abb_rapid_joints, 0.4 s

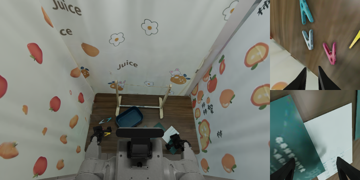R joints 47 -22 -11 128 71 18 59, 244 -305 28, 34 15 -93, 84 39 38, 63. L joints -40 15 9 -133 -74 19 58, 317 336 93, 56 15 -82, -79 -22 -58, 18. Camera 45 13 1304, 47 2 -88, 2 -100 -1
T_ROB_R: MoveAbsJ [47.1,-21.6,-10.5,128.3,70.5,18.4,59.2], vmax, fine, tool0;
T_ROB_R: g_MoveTo 63.1;
T_ROB_L: MoveAbsJ [-40.1,14.7,9.0,-132.9,-74.2,18.6,58.0], vmax, fine, tool0;
T_ROB_L: g_MoveTo 18.2;

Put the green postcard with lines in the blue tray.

T_ROB_R: MoveAbsJ [48.2,-17.4,-14.0,127.6,71.0,17.8,58.4], vmax, fine, tool0;
T_ROB_R: g_MoveTo 64.1;
T_ROB_L: g_MoveTo 19.1;
